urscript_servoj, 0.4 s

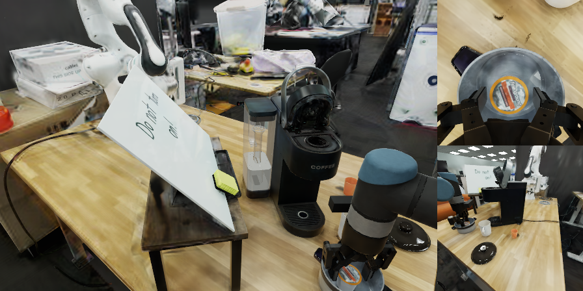R joints -171 -60 134 -164 -90 50, 396 197 49, 0 0 -100, -66 -75 0, 61. Camera 292 643 589, 67 -55 -49, -64 -76 -2
servoj([-2.9880, -1.0470, 2.3377, -2.8598, -1.5684, 0.8767])
rq_move(72)

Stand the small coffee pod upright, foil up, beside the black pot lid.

servoj([-2.9887, -1.0461, 2.3352, -2.8586, -1.5662, 0.8764])
rq_move(114)
